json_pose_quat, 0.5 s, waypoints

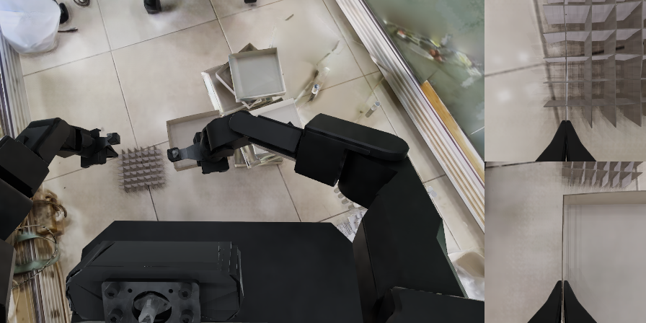R 349 64 158, -7 34 -94, 97 25 2, 2. L 405 355 43, 7 -40 -92, -99 -17 0, 0. Camera 112 -45 934, 30 1 -95, 2 -100 0
{"right": {"position": [0.349, 0.064, 0.158], "rotation": [0.133, -0.601, -0.780, -0.114], "gripper": 0.002}, "left": {"position": [0.405, 0.355, 0.043], "rotation": [0.131, 0.748, -0.631, 0.158], "gripper": 0.000}}

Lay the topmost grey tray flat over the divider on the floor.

{"right": {"position": [0.340, 0.086, 0.090], "rotation": [0.132, -0.612, -0.772, -0.110], "gripper": 0.000}, "left": {"rotation": [0.133, 0.747, -0.632, 0.154]}}
